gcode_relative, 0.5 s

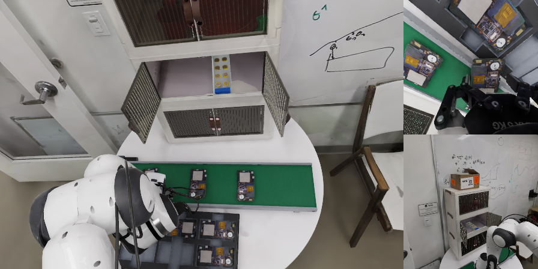R 504 195 57, 23 10 -97, -67 73 -9, 84. Camera 166 -185 1166, 50 20 -84, 14 -98 -15

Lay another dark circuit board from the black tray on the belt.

G91 G1 X0.3 Y0.5 Z-0.1 A0.0 B-0.3 C-0.2 S83.2
